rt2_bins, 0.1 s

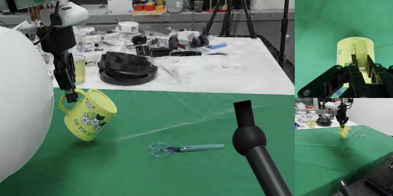R 549 14 133, 1 -14 -99, 99 15 -2, 18. Camera -217 -205 464, 92 5 -40, 6 -100 0

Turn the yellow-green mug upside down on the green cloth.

0 128 130 125 114 126 128 255
